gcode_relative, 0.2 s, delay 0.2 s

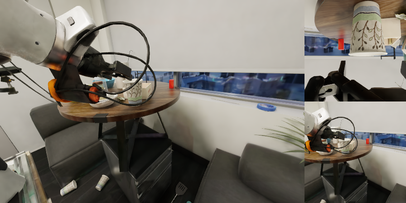R 398 -227 138, 87 20 -44, -23 97 0, 87. Camera 152 -548 190, 75 56 -36, 58 -81 -5

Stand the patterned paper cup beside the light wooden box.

G91 G1 X0.4 Y-0.2 Z0.0 A0.0 B0.0 C0.0 S87.9
